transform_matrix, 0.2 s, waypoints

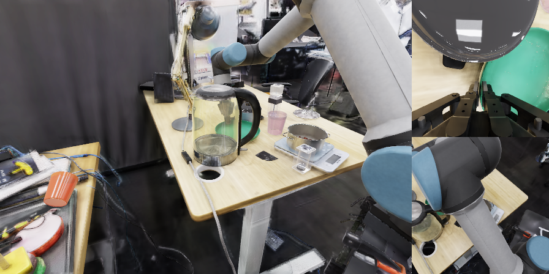R 637 143 29, -35 0 -94, -94 0 35, 5. Camera -94 521 394, 82 -31 -48, -36 -93 -2
matrix: 0.000 -0.938 -0.346 0.637 -1.000 -0.001 0.003 0.143 -0.004 0.346 -0.938 0.029; gripper: 0.005

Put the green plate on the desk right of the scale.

matrix: -0.007 -0.938 -0.346 0.651 -1.000 0.006 0.006 0.154 -0.004 0.346 -0.938 0.035; gripper: 0.000
